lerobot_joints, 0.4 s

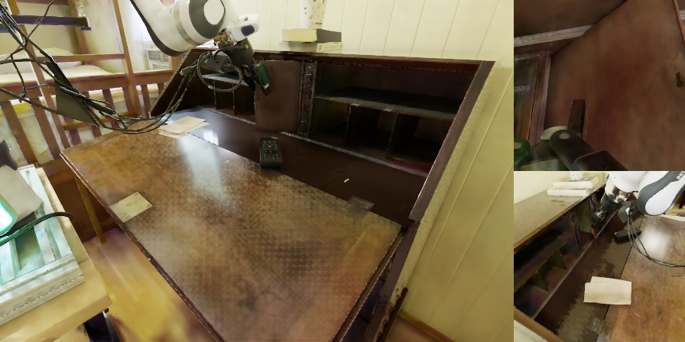R joints -12 16 2 -128 -29 179 29, 667 -80 133, 54 -10 -84, 18 98 -1, 70. Camera 88 -655 286, 61 63 -48, 72 -70 0
{"j1.pos": -12.4, "j2.pos": 15.9, "j3.pos": 2.2, "j4.pos": -128.2, "j5.pos": -28.5, "j6.pos": 178.9, "j7.pos": 28.8, "grip.pos": 80}

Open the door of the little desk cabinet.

{"j1.pos": -12.0, "j2.pos": 15.6, "j3.pos": 1.5, "j4.pos": -128.4, "j5.pos": -28.6, "j6.pos": 179.5, "j7.pos": 28.8, "grip.pos": 80}
